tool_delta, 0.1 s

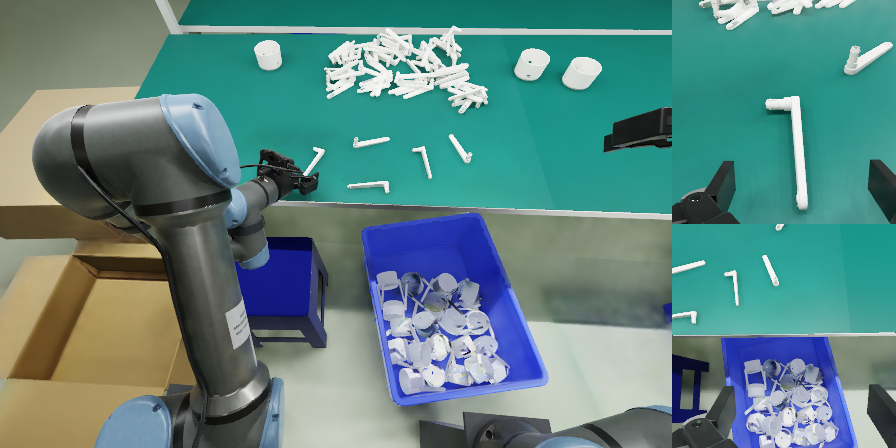R 381 327 289, 2 86 51, 100 1 -6, 88. L -119 734 592, 44 49 75, 86 0 -50, 88. Camera 765, -3 87 49, 100 4 0

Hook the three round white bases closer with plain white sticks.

R529486531500503499500 L500500500500500500500
